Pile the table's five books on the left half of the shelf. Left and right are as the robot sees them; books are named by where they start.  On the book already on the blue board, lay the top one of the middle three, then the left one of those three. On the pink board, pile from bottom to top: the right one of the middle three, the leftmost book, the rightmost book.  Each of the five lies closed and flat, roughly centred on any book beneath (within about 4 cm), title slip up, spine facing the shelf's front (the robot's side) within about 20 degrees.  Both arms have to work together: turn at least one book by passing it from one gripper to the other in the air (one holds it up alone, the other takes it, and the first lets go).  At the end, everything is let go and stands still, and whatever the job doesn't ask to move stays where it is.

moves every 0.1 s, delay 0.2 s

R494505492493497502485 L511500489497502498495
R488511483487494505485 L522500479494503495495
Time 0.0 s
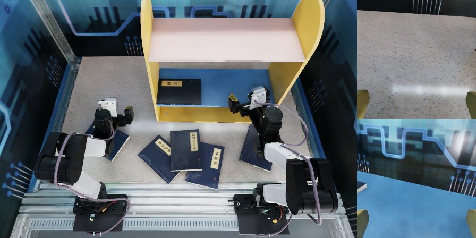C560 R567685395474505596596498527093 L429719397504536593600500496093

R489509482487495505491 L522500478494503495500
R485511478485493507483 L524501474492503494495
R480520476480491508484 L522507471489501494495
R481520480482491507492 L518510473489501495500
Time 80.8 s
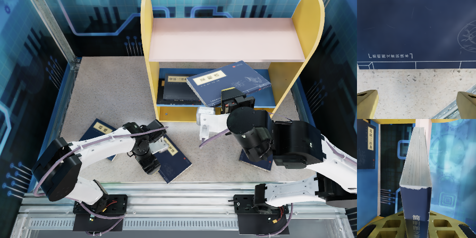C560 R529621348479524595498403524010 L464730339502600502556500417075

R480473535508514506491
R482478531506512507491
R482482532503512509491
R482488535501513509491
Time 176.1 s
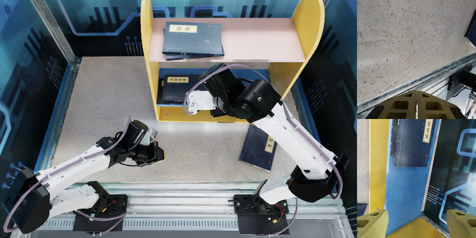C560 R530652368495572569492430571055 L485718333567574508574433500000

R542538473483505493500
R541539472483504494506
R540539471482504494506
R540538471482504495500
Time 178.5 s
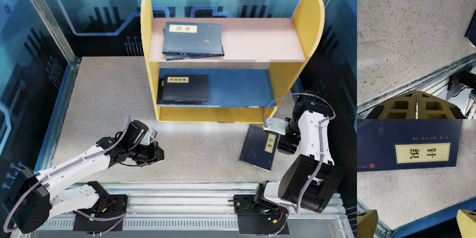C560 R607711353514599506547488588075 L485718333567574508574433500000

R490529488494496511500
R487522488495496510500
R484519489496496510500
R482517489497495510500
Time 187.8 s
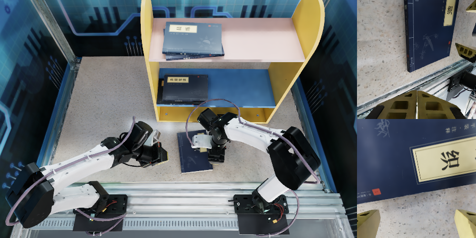C560 R538731351502600504517496598070 L488720333567574507574433501000

R491486504515526513500 L516505503
R491485505516527513495 L516505504502500498500
R492485507516527513495 L516505504
R494485509516528513495 L516505504
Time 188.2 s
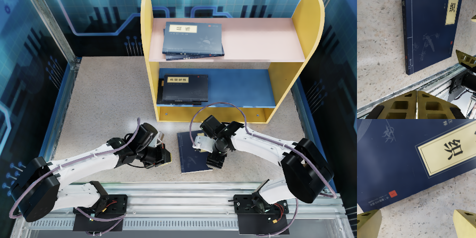C560 R537730346495599511539492592067 L491723332566575506575434501000

R495484510516528513500 L516505503
R495484511514527515500 L514505503
R495483511513527517500 L512505503
R495483511511526519495 L510505503
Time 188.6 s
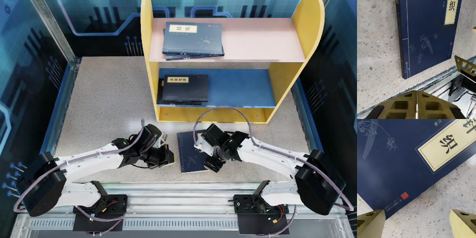C560 R537728343489597520558490581061 L494724332566575506575433500000

R494483510510525520495 L508507502
R493482510509525521495 L506509502
R491482509509524522500 L504510501
R491481508509524522500 L503512500
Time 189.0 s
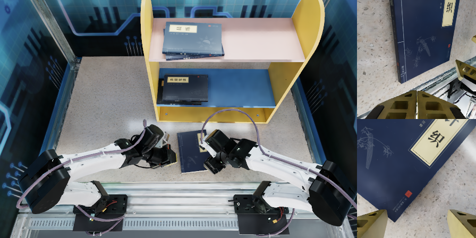C560 R537727341481594527576496565056 L496725333567574507574433500000

R491481508508524523500 L501514498
R491480510508525523495 L500516498
R492480511509525523495 L499518497
R492480510509525523494 L498520496
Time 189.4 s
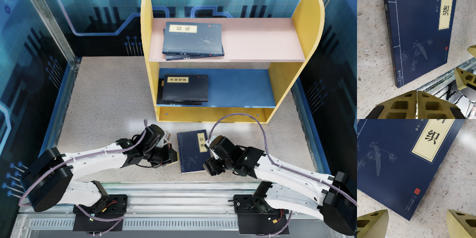C560 R536726338472590532586510550053 L497725334568572508573431499000

R493480510509526523500 L497521495
R493483512509525522500 L497520495
R494487514509524521500 L497520495
R495491516508519517500 L497517495
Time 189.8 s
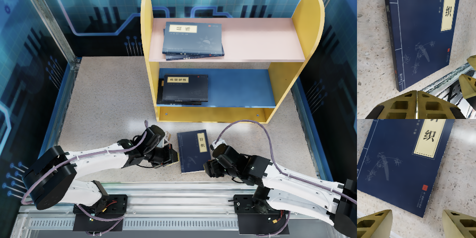C560 R536725335464585539591523534046 L498727334568572508573431499000

R495491518509515514500 L497515495
R494489518509511512500 L497514495
R493489517510509510500 L497514495
R493490516510508509500 L497514495
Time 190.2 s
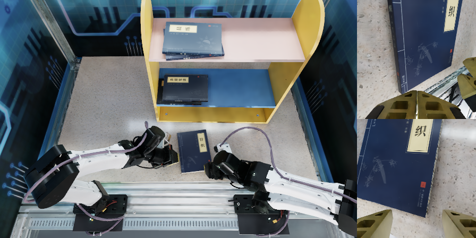C560 R536728334462582543593531521046 L498728335569572508572431499000

R493491516510507508500 L497512495
R494489517509507508500 L498506498
R494486517509506508500
R494484516509506507500
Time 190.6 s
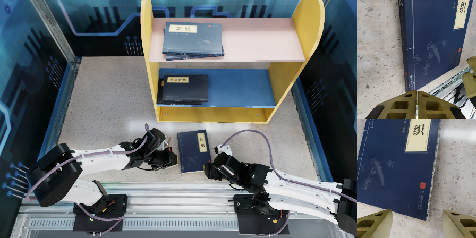C560 R536730334461580545592534519046 L497732333567574507574432500000

R496485516509506507500
R496486515509506506500
R496486515509505506500
R497487514508505505500
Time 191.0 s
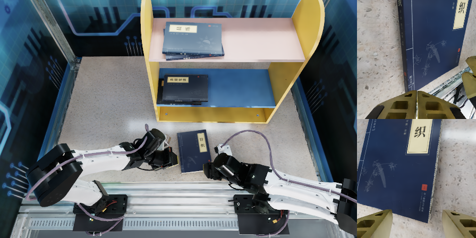C560 R535730334460579546592535519046 L497732333568573508573432499000

R497490510506503504500
R499493507504502502500
R500496503
R500498501
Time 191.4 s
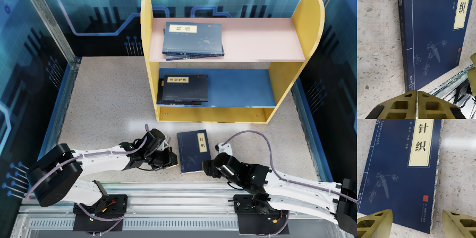C560 R534728337459575552591537518046 L497732333568573508573432499000

hold
hold
hold
R500508500 L500508499
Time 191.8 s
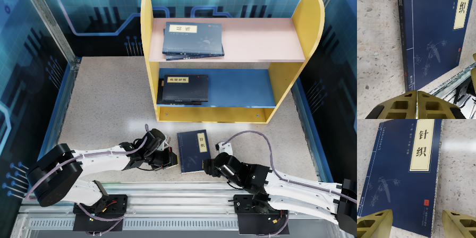C560 R534727338459574554591537518046 L497732333568573508573432499000

R499515500 L500516499
R499520499 L501520499
R497519499 L504516501
R497515501 L508508503502500497500
R496511502 L510504504503500496500
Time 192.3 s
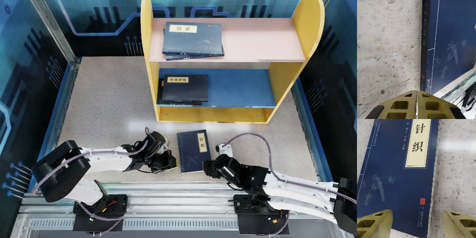C560 R535731337459574554591537518046 L495738332565576506576435501000

R496508501500499502500 L509503503503500496500
R496507500 L506503503502500497500
R496507498499498501500 L504505501
R495509496498497499500 L502507500
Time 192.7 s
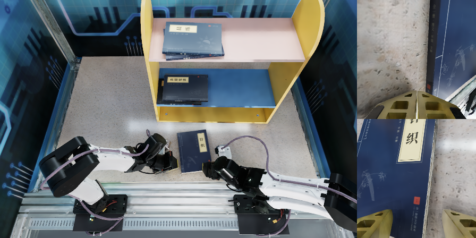C560 R534735338459573554591538518046 L497741333567574507574433500000

R490507495497496500500 L501507498
R485506494497496502500 L498506497
R482503493496495503500 L496507496
R480501491496494504500 L496507496
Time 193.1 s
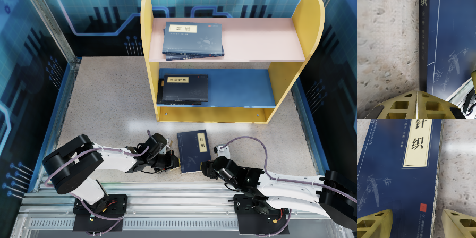C560 R532735339457571555590540518046 L499741334569572508572431499000

R479499490496494504500 L496507496
R476497489495493506500 L496507496
R474495488494492507500 L496507496
R472493487493491509500 L496507496
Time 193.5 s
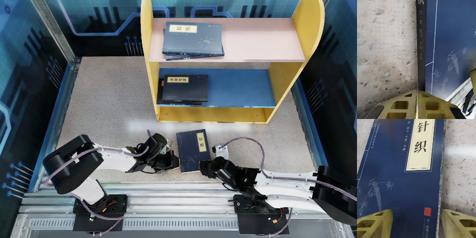C560 R531735340458569558590539518046 L499741334569572508572431499000

R470492486493490510500 L496507496
R467490485493489511500 L496507496
R465488485493489512500 L496507496
R465488485493489512500 L496507496
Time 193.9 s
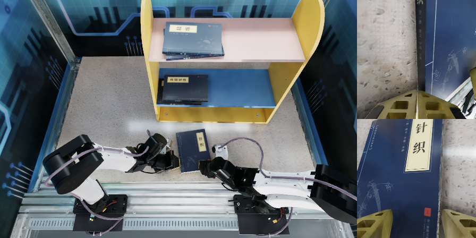C560 R531735340459569559590539518046 L499741334569572508572431499000

R465488485493488512500 L496507496
R465488485493488512500 L496507496
R465488484493488512500 L496507496
R465488484493488512500 L496507496
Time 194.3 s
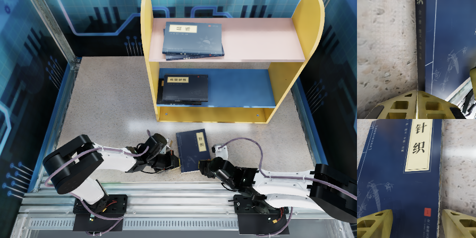C560 R531735340459569559591538517046 L499741334569572508572431499000

R465488485493488512500 L496507496
R465488485493488512500 L496507496
R465488485493488512500 L496507496
R468479489494488512500 L496507496
R471469494495487512500 L496507496
R471467492495487510500 L496507496
R470464490496487508500 L496507496
R470465489497488504500 L496507496
R471466488497489502500 L496507496
R470466487498490500500 L496507496
